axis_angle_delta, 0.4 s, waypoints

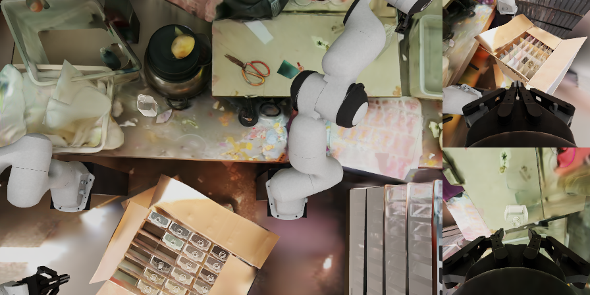R 580 -814 371, -2 -19 -98, 96 -29 4, 60. L -360 335 301, 13 -50 -85, -97 -26 0, 1. Camera -89 -187 1456, 17 1 -99, 4 -100 0

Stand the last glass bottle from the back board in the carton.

right position: 0.1 -0.4 -2.3; rotation: 0.59 0.65 0.48 0.8; gripper: 6.0
left position: 0.0 0.0 0.0; gripper: 0.0
